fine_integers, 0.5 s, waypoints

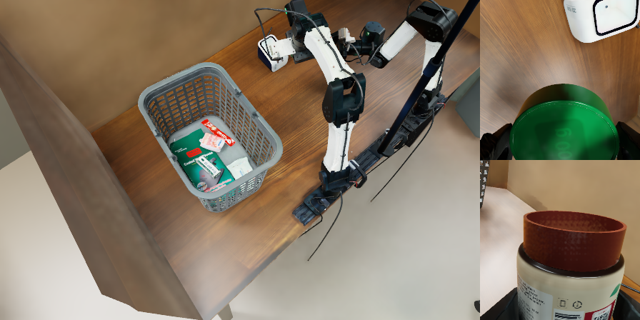R 409 -98 149, 68 74 -4, 71 -64 29, 66. L 400 47 243, 33 -38 -86, 83 -33 46, 67. Camera -178 797 1194, 36 -30 -89, -65 -76 -1
40902,-9801,14898,-17278,-10808,-18799,6593,39969,4664,24342,22045,14098,1015,6711

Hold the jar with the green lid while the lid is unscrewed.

39329,-16933,10172,-17647,-9592,-16945,2636,38122,4279,24908,22019,11019,3255,5600
